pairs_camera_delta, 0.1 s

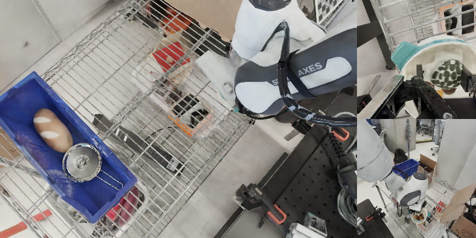R 160 -77 785, 4 35 94, -55 -77 31, 51. Camera 748, 0 -35 -94

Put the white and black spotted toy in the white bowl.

position x=-6 y=+1 z=+8 rotation rx=+0.4 ry=-2.2 rz=+0.3 grip=-40
